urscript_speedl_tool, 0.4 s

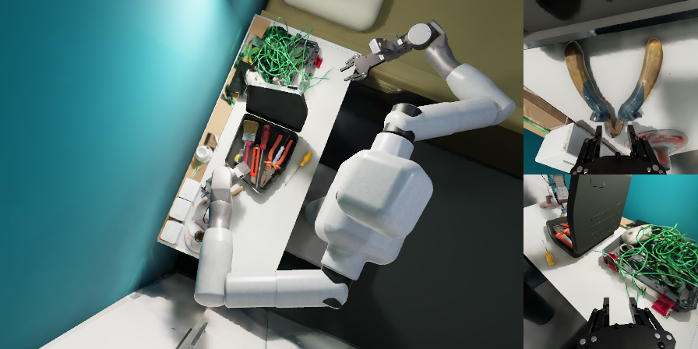R 296 1260 508, -82 50 -29, -33 0 94, 30. L -192 1368 72, -25 95 -19, 62 1 -78, 38. Camera 1397, 0 99 12, 100 0 0

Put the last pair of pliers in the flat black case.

speedl(in_tool([0.000, 0.000, 0.000, 0.00, 0.00, 0.00]), a=5) # right
rq_move(148) # right
speedl(in_tool([0.006, 0.001, 0.015, -0.01, 0.01, -0.01]), a=5) # left
rq_move(255) # left
